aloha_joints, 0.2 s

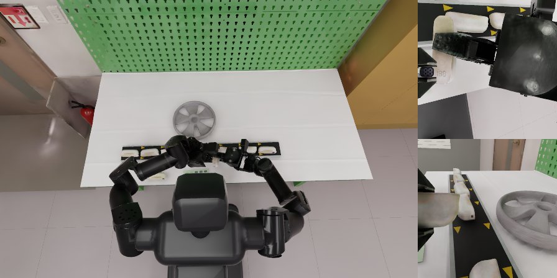R joints -14 -37 35 -82 -107 44 -3, 431 -80 142, 31 81 -49, -8 -49 -87, 39. L joints -45 28 -68 -106 3 53 -59, 391 -36 203, -8 -50 -86, -99 15 0, 12. Camera -23 -20 1427, 40 -1 -92, 0 -100 1
[-0.782, 0.488, -1.187, -1.849, 0.059, 0.922, -1.035, 0.11, -0.246, -0.642, 0.612, -1.437, -1.861, 0.772, -0.061, 0.37]

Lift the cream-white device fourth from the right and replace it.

[-0.776, 0.482, -1.198, -1.843, 0.049, 0.908, -1.025, 0.00, -0.246, -0.642, 0.612, -1.437, -1.861, 0.773, -0.061, 0.00]
